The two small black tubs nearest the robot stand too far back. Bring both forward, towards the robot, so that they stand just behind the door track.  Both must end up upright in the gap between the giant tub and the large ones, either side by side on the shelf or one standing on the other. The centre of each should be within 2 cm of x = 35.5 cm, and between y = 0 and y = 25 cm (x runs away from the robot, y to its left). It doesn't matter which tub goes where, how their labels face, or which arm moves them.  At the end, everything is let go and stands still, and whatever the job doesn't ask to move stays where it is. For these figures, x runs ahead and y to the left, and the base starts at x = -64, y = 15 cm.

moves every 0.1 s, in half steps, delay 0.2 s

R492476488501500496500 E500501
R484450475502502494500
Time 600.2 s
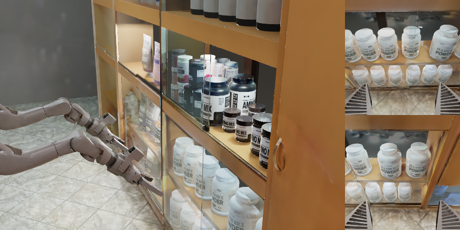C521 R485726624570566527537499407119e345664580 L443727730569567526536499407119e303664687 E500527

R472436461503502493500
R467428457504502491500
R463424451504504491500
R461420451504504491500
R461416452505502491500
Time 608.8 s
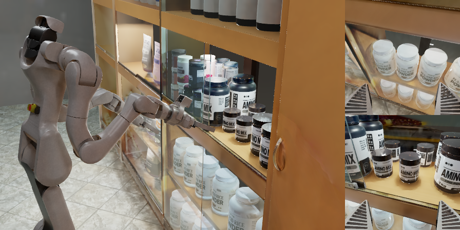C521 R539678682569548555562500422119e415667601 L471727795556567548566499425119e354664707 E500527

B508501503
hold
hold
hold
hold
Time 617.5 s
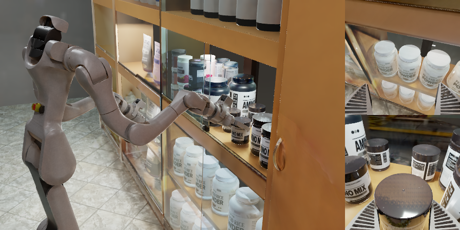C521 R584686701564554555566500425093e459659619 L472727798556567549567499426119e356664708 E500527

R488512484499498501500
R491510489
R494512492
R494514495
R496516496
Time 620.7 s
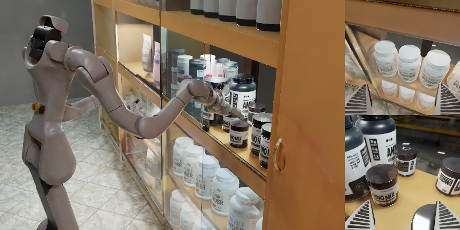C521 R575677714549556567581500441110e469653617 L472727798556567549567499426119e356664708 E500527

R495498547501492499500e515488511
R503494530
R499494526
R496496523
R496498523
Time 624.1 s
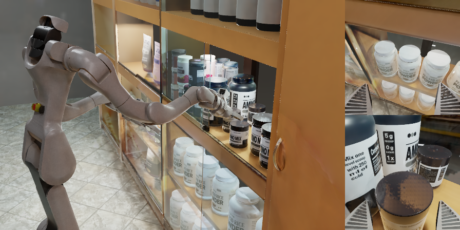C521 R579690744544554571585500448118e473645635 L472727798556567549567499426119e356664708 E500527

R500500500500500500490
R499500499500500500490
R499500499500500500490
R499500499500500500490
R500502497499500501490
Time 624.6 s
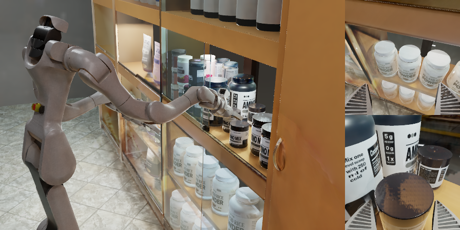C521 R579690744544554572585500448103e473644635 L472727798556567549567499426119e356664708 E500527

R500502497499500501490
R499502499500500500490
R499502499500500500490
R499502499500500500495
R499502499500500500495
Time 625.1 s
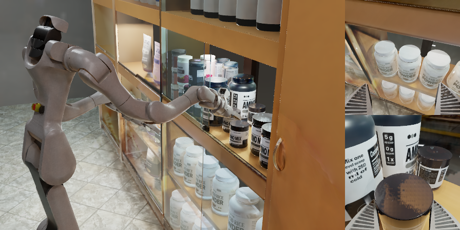C521 R579690744544554571585500448094e473644635 L472727798556567549567499426119e356664708 E500527

R500490500500500500495
R500478500500500500505
R500478500
R503482503
R503486503
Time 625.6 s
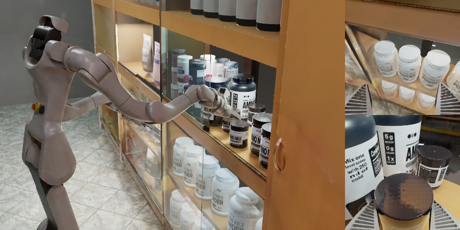C521 R578689744544555571585499448094e473644635 L472727798556567549567499426119e356664708 E500527

R503488503
R503488503
R503490503
R503490503
R503490503
R501492501
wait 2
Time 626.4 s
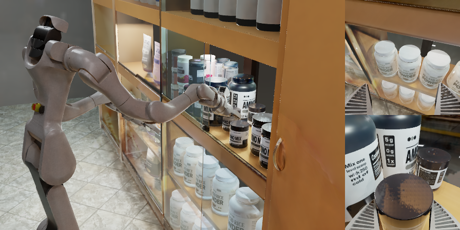C521 R579688744544555571585499448094e473644635 L472727798556567549567499426119e356664708 E500527

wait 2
R482500476501504501500
R465500455500508500500
R459518453497508500500
R461526460497508503500
R465520464499506504500
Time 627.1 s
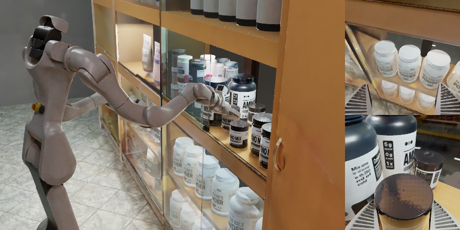C521 R576685739547553570583499445094e470648631 L472727798556567549567499426119e356664708 E500527

R469518469499506501500
R475516474
R476516479
R483514480499504501500
R486512482
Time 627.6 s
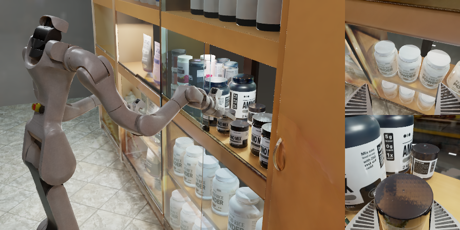C521 R570686733550554568581500441094e463654626 L472727798556567549567499426119e356664708 E500527

R488512489
R493514493
R494518495
R496518496
R497518497
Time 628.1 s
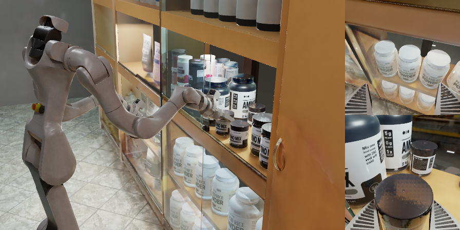C521 R568687730551554567580500440094e461656625 L472727798556567549567499426119e356664708 E500527

R497514497
R497510497500500500518
R497508497500500500518
R497510497499502501512
R496512496
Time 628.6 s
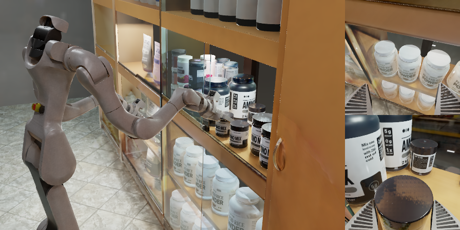C521 R568689730551554567580500440099e461657624 L472727798556567549567499426119e356664708 E500527

R496510496
R498508496
R498508496
R498506496
R500504497
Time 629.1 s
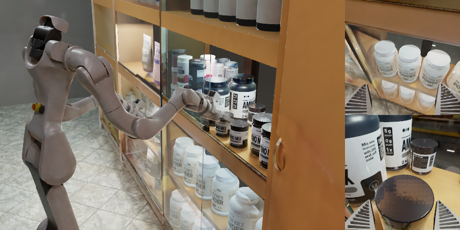C521 R568689730551554567579500439110e460657625 L472727798556567549567499426119e356664708 E500527

hold
hold
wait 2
R483474477503500497500
R466452454505500494500
R448440435510498492500
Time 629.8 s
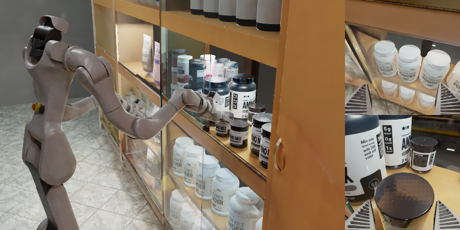C521 R567690730551554567579500439110e460657625 L472727798556567549567499426119e356664708 E500527

R435438428511498494500
R437444433508498494510
R440450441507498495510
R461474468504498498506
R480496493
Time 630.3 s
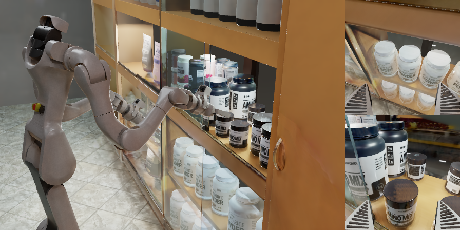C521 R557673713555545570579499438116e450663611 L472727798556567549567499426119e356664708 E500527

R492502503
R493500505
R493500505
R493498505
R495498503
hold
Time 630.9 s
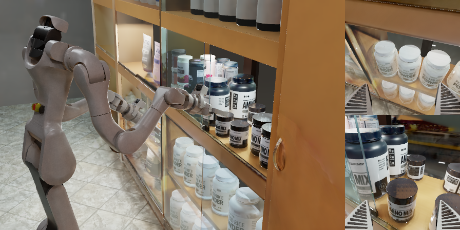C521 R554671711555544571579500439118e447664607 L472727798556567549567499426119e356664708 E500527

hold
hold
hold
hold
hold
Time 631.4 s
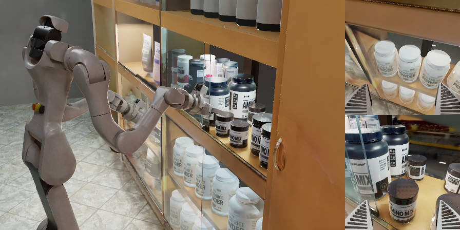C521 R553671711555544571579500439118e447664607 L472727798556567549567499426119e356664708 E500527

hold
hold
hold
hold
hold
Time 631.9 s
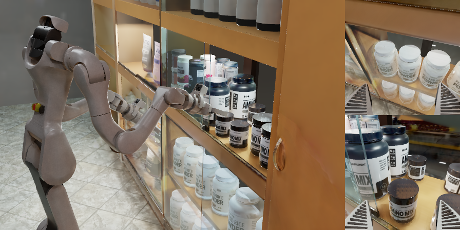C521 R553671711555544571579500439118e447664607 L472727798556567549567499426119e356664708 E500527

hold
hold
hold
hold
hold
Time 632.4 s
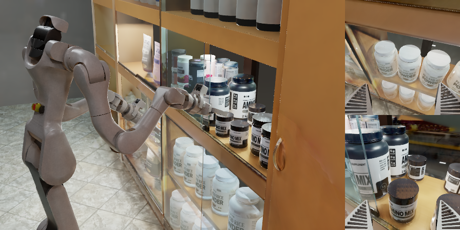C521 R553671711555544571579500439118e447664607 L472727798556567549567499426119e356664708 E500527

done
